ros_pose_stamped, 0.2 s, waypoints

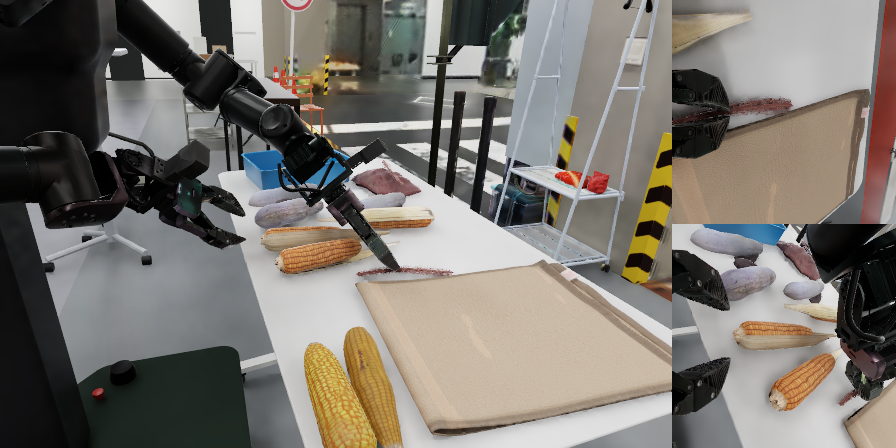R 244 -41 67, 75 30 -59, -11 -82 -56, 56. L 503 -189 23, 54 -42 -73, -31 -91 29, 7. Camera 189 -874 426, 26 88 -40, 96 -28 0
right_pose: {position: {x: 0.2440, y: -0.0411, z: 0.0668}, orientation: {x: -0.874, y: 0.171, z: -0.383, w: 0.245}}
right_gripper: {position: 0.0564}
left_pose: {position: {x: 0.5033, y: -0.1891, z: 0.0226}, orientation: {x: 0.925, y: -0.103, z: 0.312, w: 0.192}}
left_gripper: {position: 0.0072}

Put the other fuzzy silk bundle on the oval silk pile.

right_pose: {position: {x: 0.2441, y: -0.0412, z: 0.0670}, orientation: {x: -0.875, y: 0.169, z: -0.384, w: 0.243}}
right_gripper: {position: 0.0557}
left_pose: {position: {x: 0.5063, y: -0.1886, z: 0.0380}, orientation: {x: 0.924, y: -0.100, z: 0.316, w: 0.194}}
left_gripper: {position: 0.0000}
